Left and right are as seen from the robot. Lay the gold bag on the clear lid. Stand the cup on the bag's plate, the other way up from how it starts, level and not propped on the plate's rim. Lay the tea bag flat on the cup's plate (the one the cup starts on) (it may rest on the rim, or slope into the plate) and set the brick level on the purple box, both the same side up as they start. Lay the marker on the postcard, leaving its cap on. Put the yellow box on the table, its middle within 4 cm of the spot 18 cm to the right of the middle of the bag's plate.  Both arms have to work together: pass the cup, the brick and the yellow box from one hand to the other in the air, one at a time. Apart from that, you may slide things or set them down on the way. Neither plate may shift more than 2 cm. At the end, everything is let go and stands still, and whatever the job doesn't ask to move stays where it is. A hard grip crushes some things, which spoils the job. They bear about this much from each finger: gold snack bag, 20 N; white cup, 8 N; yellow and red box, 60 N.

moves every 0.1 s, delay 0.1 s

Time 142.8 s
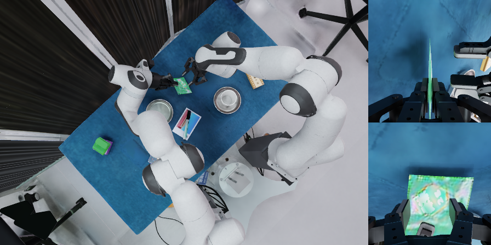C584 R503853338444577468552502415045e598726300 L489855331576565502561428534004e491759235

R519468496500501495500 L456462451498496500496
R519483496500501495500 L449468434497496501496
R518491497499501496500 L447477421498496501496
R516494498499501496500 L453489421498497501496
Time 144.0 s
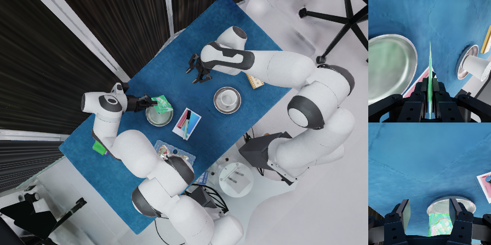C584 R508844338447579468551500414045e601719291 L467847307578563508555427540004e484745223

R497502498 L495499481498502504496
R497502500 L495500483498502503496
R498502501 L497500486
R498502502 L498501492
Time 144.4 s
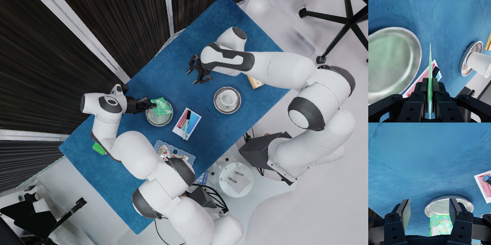C584 R508844336447579468551499414045e601719290 L465846303576565506558429540004e485744222

R498502502 L500502497
R498502502 L501503500
R498502502 L500503502
R498502502 L500502503
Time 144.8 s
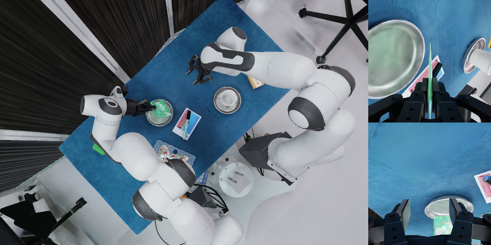C584 R508844336447579468551499414045e601719290 L465846301576565506558429540004e485742221

R498502502 L499501503
R498502502 L499501503
R498502503 L499501502
R498501503 L498501502
R498501503 L498501502
R498500503 L498501502
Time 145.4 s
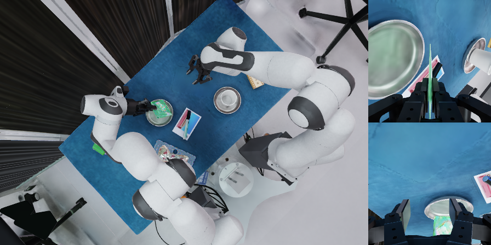C584 R508844337447579468551499414045e601719291 L466846301576565506558429540004e485742221

R498500502 L498501502
L498501502
L499501502
L499502501
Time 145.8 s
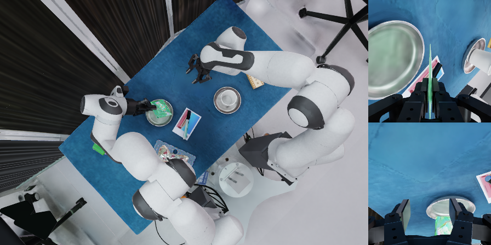C584 R507844337447578468551499414045e601719291 L465846302575565506558429540004e485743222

L499502501
L500502500
hold
hold
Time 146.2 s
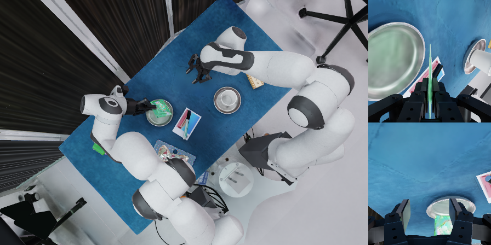C584 R507844337447578468551499414045e601719291 L465847302576565506558429540004e485743222

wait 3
L500500500
L501503501
L501506501
L501510501
L501513501
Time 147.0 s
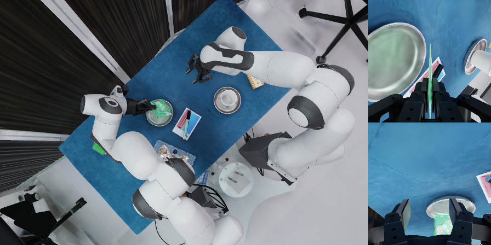C584 R507844337447578468551500414045e601719291 L465848302576565505558429540004e485744222

L501516501
L500515502
L500514503
L500510504502499502496
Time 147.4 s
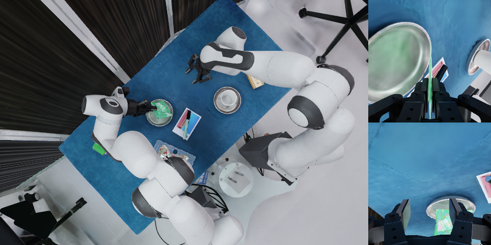C584 R507844337447578468551500414045e601719291 L466852301576565504558429541004e484745223

L500507504502499503496
L500506503502498506516
L500505501501497508516
L499507497500496512516
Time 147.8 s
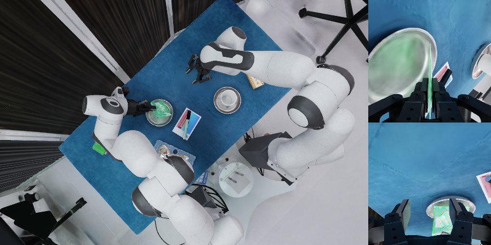C584 R507844337447578468551500414045e601719291 L464854303574567506560431541015e485746224

L498508491498496516505
L496507486496495520500
L495504482494494523500
L495500480494493523500
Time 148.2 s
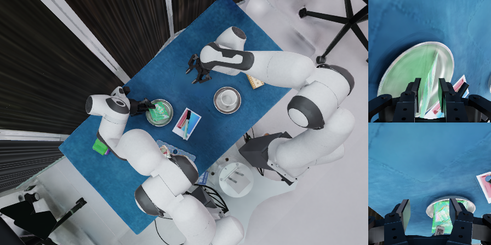C584 R507844337447578468551500414045e601719291 L460860303561579507569443545020e489743224

L495498478495493522500
L494497477497493519500
L493496475498493516500
L493495475499494513500
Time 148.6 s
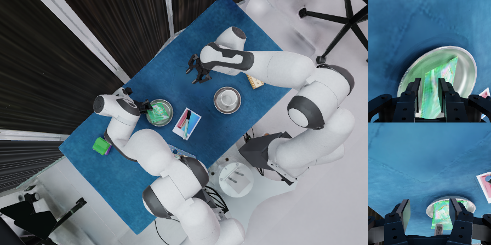C584 R507844337447578468551500414045e601719291 L457861301543590507577460550020e495737223

L493495476500495512500
L495490479500496509500
L497485481500496507500
L500474483500497504500
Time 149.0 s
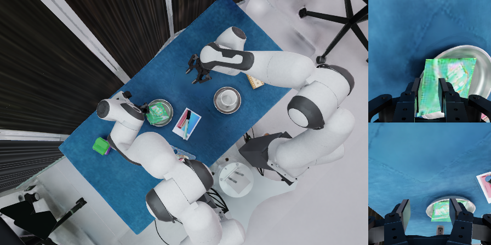C584 R507844337447579468551500414045e601719291 L453861297534594508579467551020e498733221

L500464485500497503500
L502458486500497502500
L505455486
L508462486
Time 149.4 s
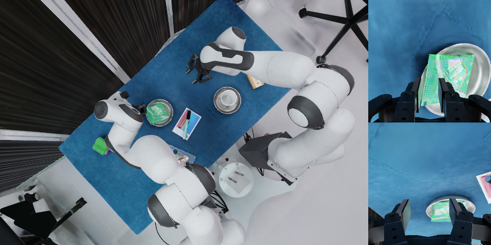C584 R507845337447579468551500414045e601719291 L450853296532594509580468552020e500729218

L509471486
L510483487
L510492487
L510496488
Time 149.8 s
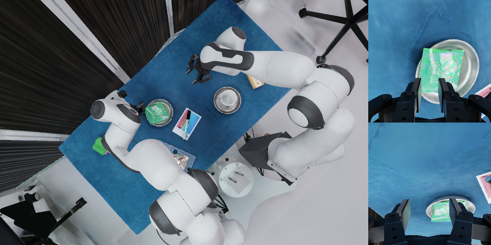C584 R507845337447579468551500414045e601719291 L450846296532594510579468552020e501726215

L509497488
L508496489
L507495489
L507495491
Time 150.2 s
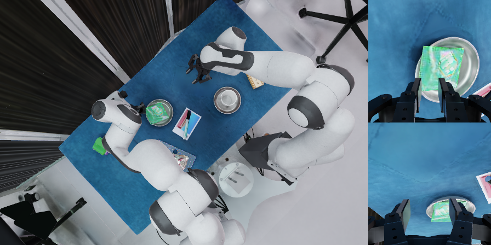C584 R507845337447579468551500414045e601719291 L451847295532594509579468553020e501726214

L505495493
L503496496
L501498499
hold
